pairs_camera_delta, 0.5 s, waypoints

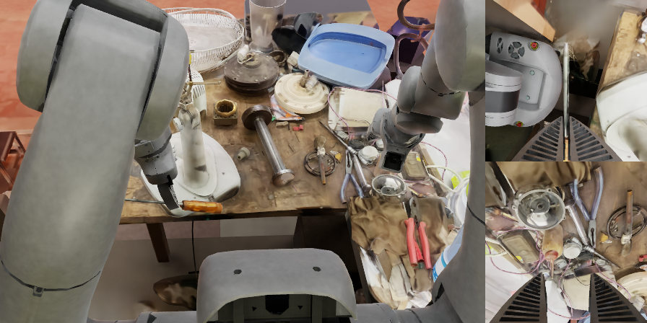R 341 -51 980, 16 11 98, -95 -26 19, 59. L -146 86 858, 12 67 74, -27 -69 67, 5. Camera 868, 1 -65 -76

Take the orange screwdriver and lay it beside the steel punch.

R: position x=+22 y=+19 z=+19 rotation rx=+3.4 ry=+10.4 rz=+7.8 grip=+1 | L: position x=+0 y=+0 z=+0 rotation rx=-0.1 ry=+0.0 rz=+0.0 grip=-5
